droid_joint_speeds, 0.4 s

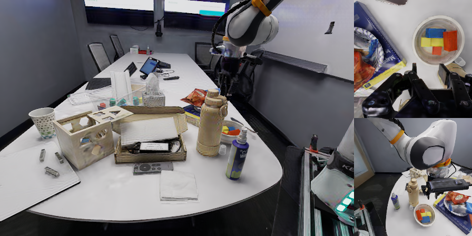R joints -9 -5 -13 -144 -3 142 -67, 432 -171 194, 2 -2 -100, -73 68 -3, 41. Camera 195 554 443, 50 -74 -45, -82 -57 5

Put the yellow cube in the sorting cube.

[0.00, 0.23, -0.02, -0.02, 0.10, 0.20, -0.10, 0.52]
